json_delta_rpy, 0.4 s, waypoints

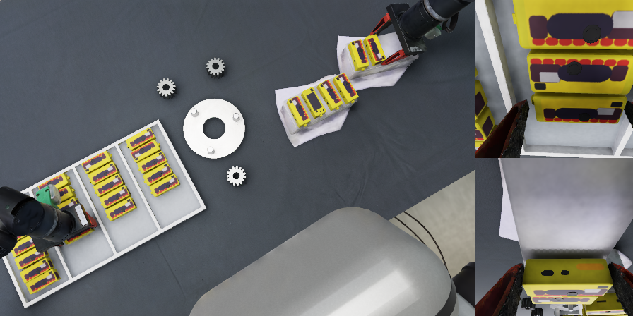R 374 -455 86, 11 40 -91, -96 27 1, 60. L 397 290 25, -16 2 -99, -7 -100 -1, 72. Camera 217 8 919, 15 -10 -98, -55 -84 0

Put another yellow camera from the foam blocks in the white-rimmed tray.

{"right": {"position": {"x": 4.9, "y": 9.0, "z": 37.9}, "rotation": {"roll": 0.2, "pitch": -0.1, "yaw": 0.3}, "grip": 0.54}, "left": {"position": {"x": 6.4, "y": -15.0, "z": 30.3}, "rotation": {"roll": -0.7, "pitch": 0.4, "yaw": 5.3}, "grip": 0.85}}
